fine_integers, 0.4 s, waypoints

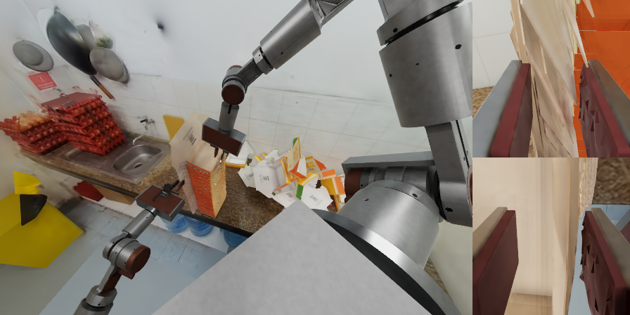R 482 -260 509, 29 5 -96, -80 -54 -27, 23. L 535 -80 400, 56 -82 -16, -83 -54 -15, 16. Base. Head -36 43. Camera 49 -36 951, 59 -43 -68, -58 -81 1
48166,-25968,50932,-25836,13953,-3466,2286,53520,-7977,40036,17460,-11017,16130,1603,0,0,0,-6213,7499

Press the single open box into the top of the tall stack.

47431,-24854,50583,-25886,14209,-4265,2262,53523,-7981,40039,17455,-11015,16124,1432,-10,-4,-3,-6190,7497
